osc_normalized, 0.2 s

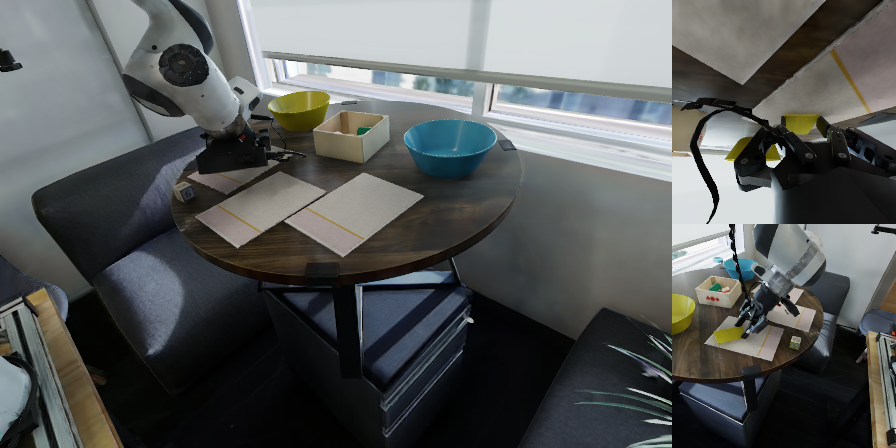R 605 160 17, 43 49 -76, -75 66 0, 59. Camera 232 -584 382, 51 62 -60, 71 -69 -11

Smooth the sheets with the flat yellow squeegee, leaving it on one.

[0.119, -0.007, -0.004, 0.000, 0.000, -0.039, 0.58]
